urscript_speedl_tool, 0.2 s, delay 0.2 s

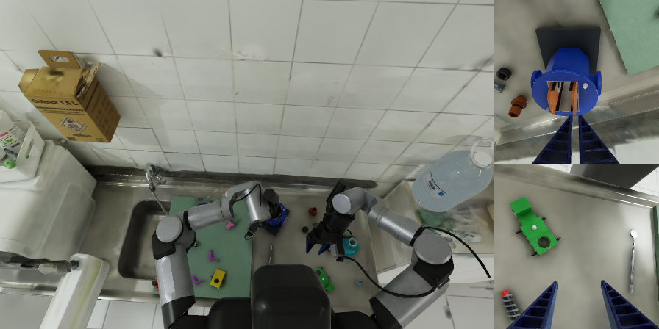R 242 1073 201, -30 81 -50, -94 -34 1, 52. L 80 1034 369, 21 95 22, -84 6 54, 9. Camera 1170, -1 88 48, 100 1 0

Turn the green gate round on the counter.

speedl(in_tool([0.029, -0.019, 0.028, 0.31, -0.08, -0.24]), a=5) # right
rq_move(127) # right
speedl(in_tool([0.002, 0.001, 0.001, 0.00, 0.00, 0.00]), a=5) # left
rq_move(233) # left
